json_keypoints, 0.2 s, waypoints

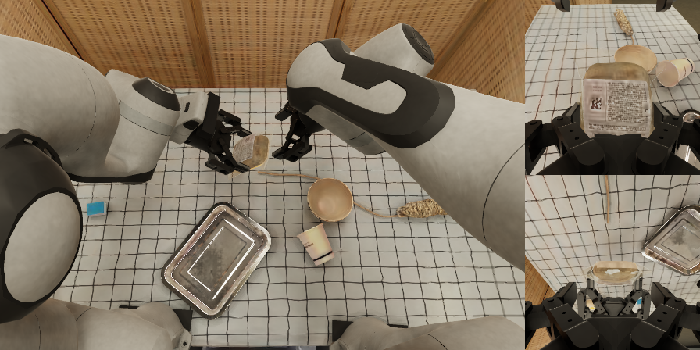R 412 -9 236, 0 54 -84, -100 2 2, 85. L 409 60 153, -5 -79 -62, -100 3 4, 76. Camera 62 5 866, 38 2 -93, 7 -100 1
{"right": {"points": [412.3, -73.4, 337.0, 464.3, -9.9, 234.9, 359.4, -8.2, 236.5]}, "left": {"points": [414.8, 154.3, 226.4, 361.0, 61.5, 154.3, 456.9, 58.3, 150.8]}}

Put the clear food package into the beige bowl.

{"right": {"points": [411.0, -68.5, 332.9, 465.5, -6.7, 231.1, 360.6, -2.9, 231.4]}, "left": {"points": [417.4, 148.6, 231.3, 365.3, 52.9, 161.8, 461.3, 49.3, 161.2]}}
